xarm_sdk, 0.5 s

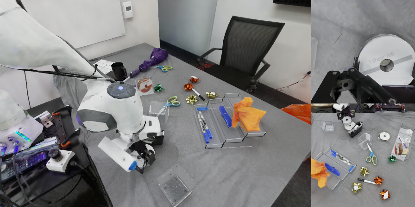R 366 -420 49, 2 -1 -100, -24 97 -1, 78. Camera 263 -724 617, 40 62 -67, 81 -58 -6
arm.set_servo_cartesian([366.0, -420.4, 49.4, -179.3, 0.8, -166.2])
arm.set_gripper_position(749)

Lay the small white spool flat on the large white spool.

arm.set_servo_cartesian([387.5, -397.3, 52.0, -180.3, -0.2, -138.1])
arm.set_gripper_position(361)
